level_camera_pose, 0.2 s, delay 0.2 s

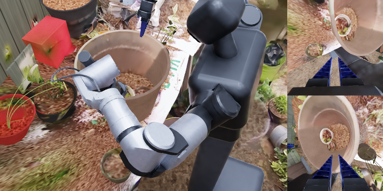R -13 933 1020, -30 86 -41, 19 47 86, 22. L -93 939 651, 12 94 32, 59 -32 74, 23. Camera 1269, 0 80 60, 100 1 0
R497733505470586459519547586022 L477735413512594532559468574023

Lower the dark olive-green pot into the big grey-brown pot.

R501734509468588464516542589022
